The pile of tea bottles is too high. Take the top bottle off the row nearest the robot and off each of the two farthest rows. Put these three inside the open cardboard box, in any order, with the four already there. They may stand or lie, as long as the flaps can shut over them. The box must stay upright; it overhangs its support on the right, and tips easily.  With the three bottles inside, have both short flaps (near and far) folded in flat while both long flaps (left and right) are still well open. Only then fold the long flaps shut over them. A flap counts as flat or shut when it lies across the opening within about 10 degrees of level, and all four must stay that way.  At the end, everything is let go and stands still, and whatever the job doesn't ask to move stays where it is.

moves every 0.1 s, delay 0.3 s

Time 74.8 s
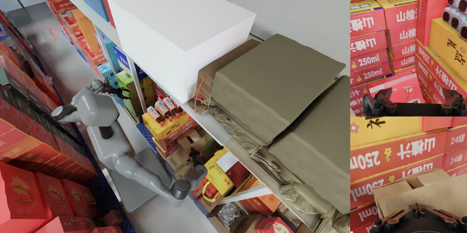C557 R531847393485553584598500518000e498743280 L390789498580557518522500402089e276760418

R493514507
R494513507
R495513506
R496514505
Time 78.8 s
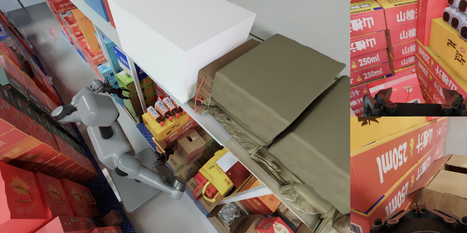C557 R493863407541540582589500455000e497770290 L390789498580557518522500402089e276760418

R496516508500502500500e491521504
R498511504
R499507507
R505506510
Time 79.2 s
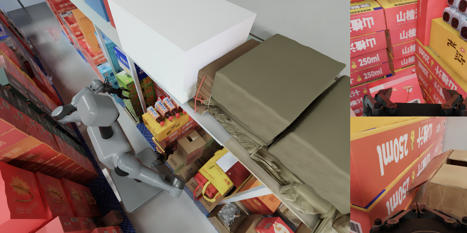C557 R492869410544539581588500452000e496776294 L390789498580557518522500402089e276760418

R507506513501501500500
R507506514e495511504
R505506512e494511501
R506505510
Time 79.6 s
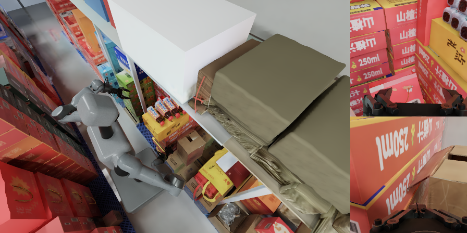C557 R494872413545539581588500452000e495779296 L390789498580557518522500402089e276760418

R506504512
R507502514
R508501515
R507500511
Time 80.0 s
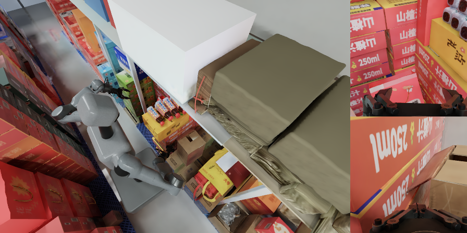C557 R496873417545539581587500451000e494782298 L390789498580557518522500402089e276760418

R503488508e500499496
R500476506e502492491
R498468505499501502500
R499467505497500502500
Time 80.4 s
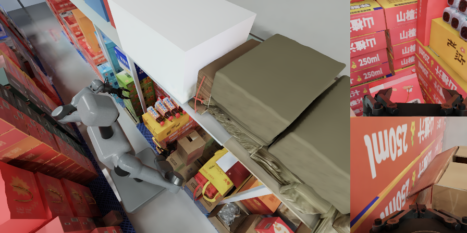C557 R498873421545539581587499452000e495781299 L390789498580557518522500402089e276760418

R503464503497500502500
R508465497497501502500
R514470489496501503500
R518475483496501503500
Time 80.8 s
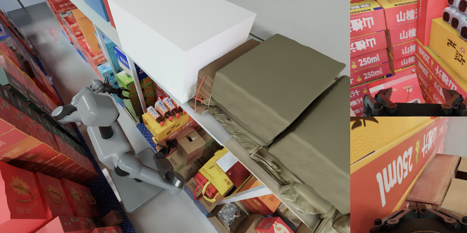C557 R496862422543544578588500452000e496775295 L390789498580557518522500402089e276760418

R519484483497501502500
R518492486497501501500
R516496488497501500500
R515496488498501501500
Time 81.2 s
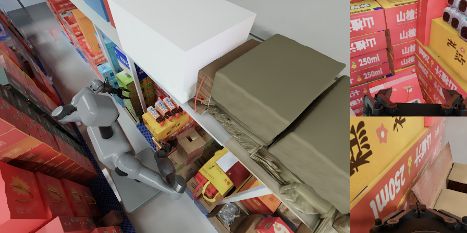C557 R500854416540552575588501452000e497767288 L390789498580557518522500402089e276760418

R510497492
R510500492498501500500
R509504491497501501500
R510506489497501502500
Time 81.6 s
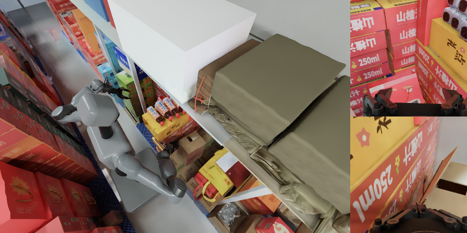C557 R504853412540555573588501452000e497762283 L390789498580557518522500402089e276760418

R512506489
R513508489498501500500
R513510489
R512511490499500501500
